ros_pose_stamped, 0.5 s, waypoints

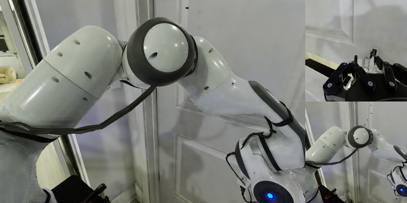R 623 -486 259, 87 -21 -44, 45 -1 90, 54. Camera 9 -319 738, 75 53 -40, 57 -82 -3
pose: {position: {x: 0.6232, y: -0.4859, z: 0.2591}, orientation: {x: 0.641, y: 0.555, z: 0.308, w: 0.431}}
gripper: {position: 0.0544}

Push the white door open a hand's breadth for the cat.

pose: {position: {x: 0.5593, y: -0.4761, z: 0.3021}, orientation: {x: 0.644, y: 0.544, z: 0.309, w: 0.441}}
gripper: {position: 0.0805}
